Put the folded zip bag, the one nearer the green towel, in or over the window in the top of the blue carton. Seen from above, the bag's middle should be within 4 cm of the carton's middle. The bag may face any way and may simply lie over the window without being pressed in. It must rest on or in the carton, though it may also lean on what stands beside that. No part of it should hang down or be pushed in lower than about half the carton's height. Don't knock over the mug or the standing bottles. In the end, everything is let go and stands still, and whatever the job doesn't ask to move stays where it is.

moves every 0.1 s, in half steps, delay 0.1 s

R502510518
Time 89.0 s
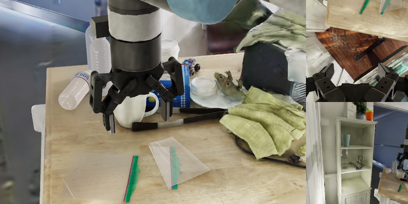C531 R493607410501600500593499536085

R506518535
R508536565500502500500
R513546580
R514564602500504500488
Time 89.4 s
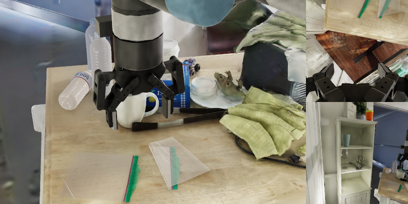C531 R494610417501600500594499535085

R518572612498504499488
R517582616498506499481
R519584615498504499491
R518588612499504502484
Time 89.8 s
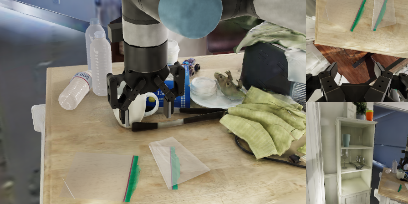C531 R496622438501600501594499533068

R519592610497504501491
R518598605497504501483
R516602601498504499491
R516608594498504499490
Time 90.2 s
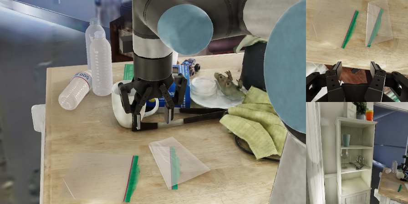C531 R499638458500600500595500531051

R516614589
R514612574498504499500
R511604564
R508590546
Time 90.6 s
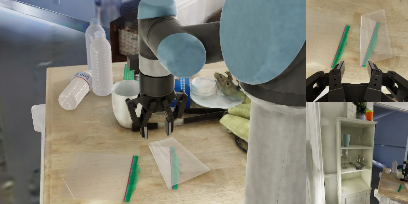C531 R501656474500600501596500528046

R509578537
R507558522
R506544513
R505526503
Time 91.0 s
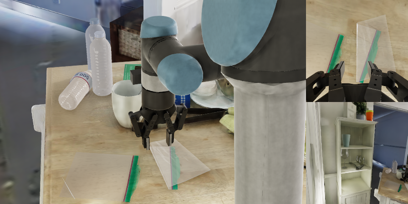C531 R502668480500600501596500528046

R504514498
R503508495
R503506495
R503506495
R503506495
R502504497
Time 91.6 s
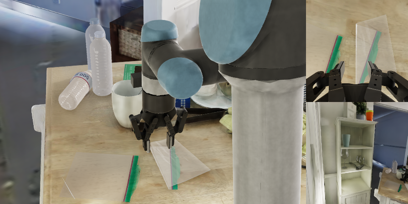C531 R502670481500600501596500528046

R501504498
hold
hold
hold
